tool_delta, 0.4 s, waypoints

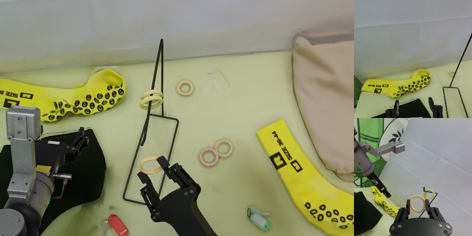R -35 717 177, -57 -13 81, 74 -51 43, 34. L -218 819 276, 6 59 81, 100 1 -8, 70. Camera 983, 0 94 35, 100 0 0

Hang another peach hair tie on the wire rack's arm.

R535507512482518495489
